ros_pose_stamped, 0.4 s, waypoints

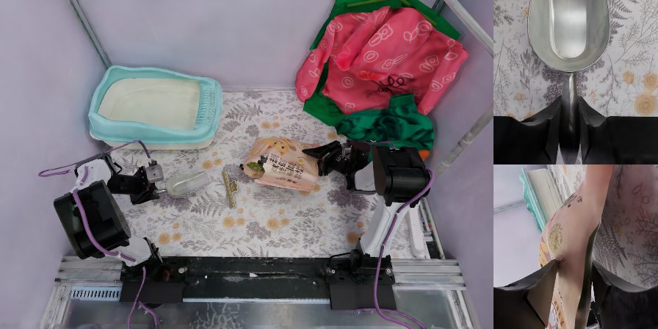R 384 -182 63, 67 66 -34, -35 -13 -93, 43. L 229 323 83, 26 -67 -70, -95 -32 -4, 18. Camera -177 7 959, 51 2 -86, 1 -100 -2
right_pose: {position: {x: 0.3842, y: -0.1822, z: 0.0635}, orientation: {x: -0.729, y: 0.375, z: -0.182, w: 0.544}}
right_gripper: {position: 0.0432}
left_pose: {position: {x: 0.2290, y: 0.3229, z: 0.0833}, orientation: {x: 0.745, y: -0.542, z: 0.327, w: 0.211}}
left_gripper: {position: 0.0182}

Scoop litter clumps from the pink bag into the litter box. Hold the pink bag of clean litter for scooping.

right_pose: {position: {x: 0.3843, y: -0.1812, z: 0.0690}, orientation: {x: -0.709, y: 0.375, z: -0.177, w: 0.570}}
right_gripper: {position: 0.0000}
left_pose: {position: {x: 0.2246, y: 0.2572, z: 0.1000}, orientation: {x: 0.781, y: -0.488, z: 0.328, w: 0.210}}
left_gripper: {position: 0.0000}
